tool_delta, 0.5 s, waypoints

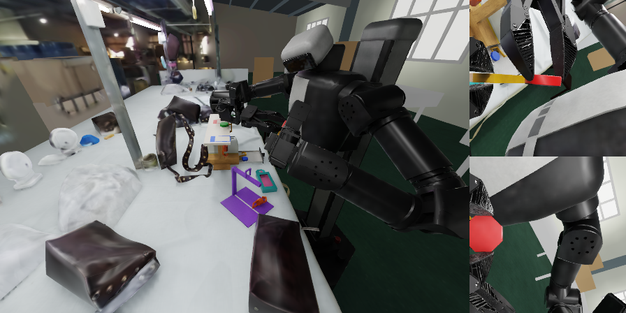R 181 248 643, 89 9 -45, -45 33 -83, 42. L 157 304 608, 16 37 92, 90 32 -29, 11. Camera 662, 0 52 86, 100 1 0

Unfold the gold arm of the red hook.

R502496500473470489458 L505524500500500460497
